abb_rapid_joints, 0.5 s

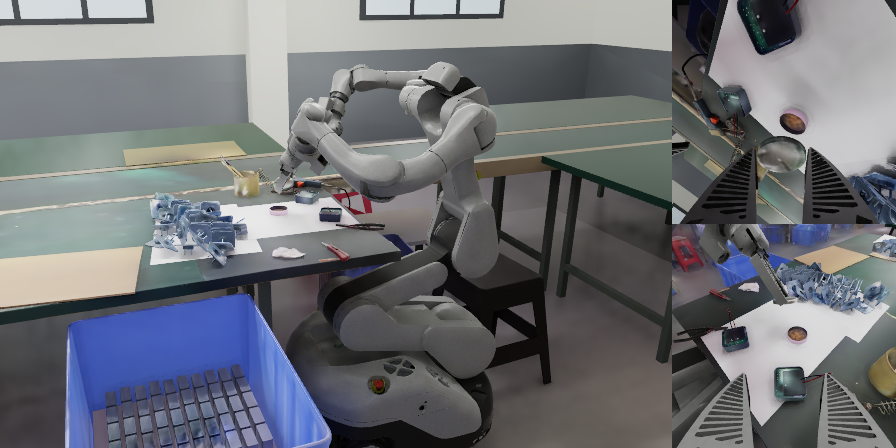R joints -160 -39 96 -130 53 -27 68, 261 -405 144, 50 50 -70, 71 -71 0, 96. L joints 7 15 55 -98 40 -60 -63, 420 -237 122, 10 -67 -73, 70 57 -43, 65. Camera 921 1627 682, -32 -88 -34, -94 34 0
T_ROB_R: MoveAbsJ [-159.9,-38.7,96.2,-129.7,52.9,-26.6,68.0], vmax, fine, tool0;
T_ROB_R: g_MoveTo 96.2;
T_ROB_L: MoveAbsJ [7.3,14.6,54.6,-97.9,40.4,-60.2,-62.8], vmax, fine, tool0;
T_ROB_L: g_MoveTo 65.3;

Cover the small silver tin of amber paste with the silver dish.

T_ROB_R: MoveAbsJ [-159.9,-38.7,96.1,-129.7,52.9,-26.6,68.1], vmax, fine, tool0;
T_ROB_R: g_MoveTo 97.5;
T_ROB_L: MoveAbsJ [0.5,8.4,69.1,-105.5,56.1,-55.7,-65.6], vmax, fine, tool0;
T_ROB_L: g_MoveTo 51.7;
